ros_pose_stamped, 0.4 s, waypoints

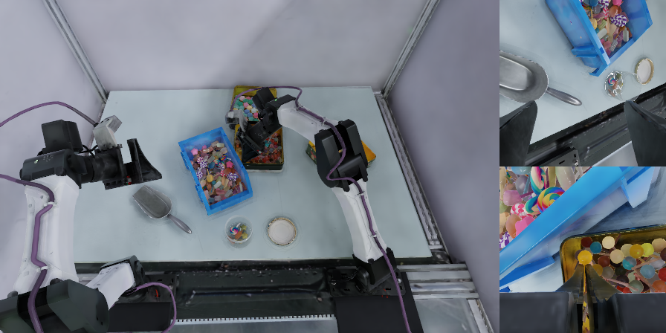R 394 17 52, -16 71 -69, 92 -15 -37, 1. L 232 267 224, 55 -50 -67, -15 -85 50, 84. Camera -142 16 859, 53 -2 -85, -3 -100 1
right_pose: {position: {x: 0.3942, y: 0.0167, z: 0.0518}, orientation: {x: -0.741, y: -0.542, z: -0.158, w: 0.363}}
right_gripper: {position: 0.0013}
left_pose: {position: {x: 0.2323, y: 0.2673, z: 0.2241}, orientation: {x: 0.915, y: 0.006, z: 0.297, w: 0.274}}
left_gripper: {position: 0.0841}

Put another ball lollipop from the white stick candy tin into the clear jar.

right_pose: {position: {x: 0.4060, y: 0.0084, z: 0.1138}, orientation: {x: -0.725, y: -0.544, z: -0.214, w: 0.364}}
right_gripper: {position: 0.0000}
left_pose: {position: {x: 0.2320, y: 0.2667, z: 0.2247}, orientation: {x: 0.916, y: 0.001, z: 0.294, w: 0.273}}
left_gripper: {position: 0.0842}
